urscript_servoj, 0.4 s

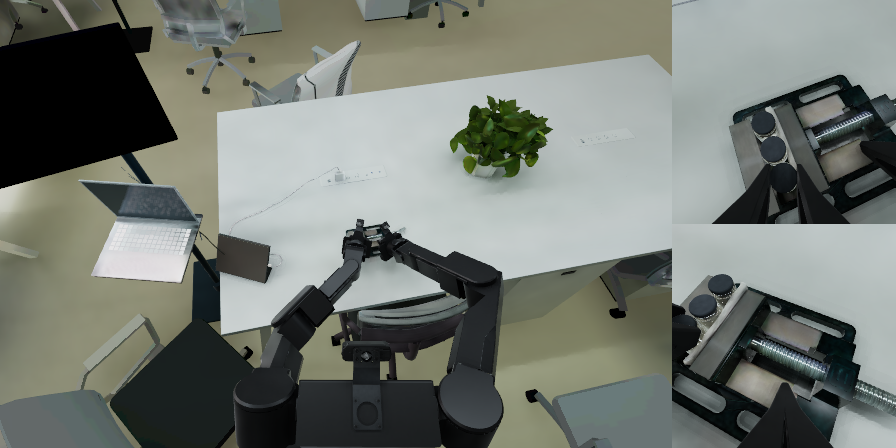R joints -69 23 108 -58 -88 -2 7, 626 -101 39, 62 46 -64, 59 -81 0, 0. L joints 43 2 -50 60 29 32 -45, 617 -20 65, 72 -13 -68, -18 -98 -1, 18. Camera -82 46 1257, 55 1 -84, 0 -100 -1
servoj([-1.2003, 0.4079, 1.8855, -1.0048, -1.5313, -0.0276, 0.1230]) # right
rq_move(255) # right
servoj([0.7504, 0.0303, -0.8686, 1.0404, 0.5098, 0.5533, -0.7824]) # left
rq_move(209) # left

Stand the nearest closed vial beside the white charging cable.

servoj([-1.1741, 0.4092, 1.9035, -1.0091, -1.5338, -0.0263, 0.1402]) # right
servoj([0.7833, 0.0161, -0.8726, 1.1130, 0.4986, 0.5839, -0.8531]) # left
rq_move(239) # left
